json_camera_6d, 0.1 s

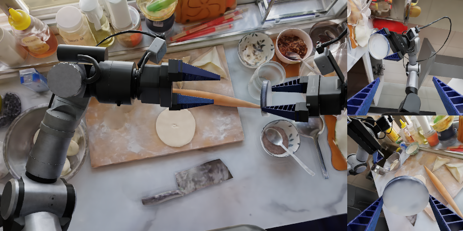R 218 -40 753, -91 -3 42, 36 -56 75, 84. L 77 -52 663, 100 3 -1, 0 -39 -92, 102. Camera 1013, 0 -22 -97
{"right": {"position": [0.218, -0.040, 0.753], "rotation": [-0.210, -0.829, -0.519, 0.363, -0.559, 0.746], "gripper": 0.084}, "left": {"position": [0.077, -0.052, 0.663], "rotation": [0.028, -0.921, 0.389, 0.004, -0.389, -0.921], "gripper": 0.102}}

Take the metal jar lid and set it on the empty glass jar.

{"right": {"position": [0.224, -0.041, 0.762], "rotation": [-0.272, -0.845, -0.461, 0.453, -0.535, 0.713], "gripper": 0.043}, "left": {"position": [0.077, -0.052, 0.663], "rotation": [0.028, -0.921, 0.388, 0.004, -0.388, -0.922], "gripper": 0.103}}
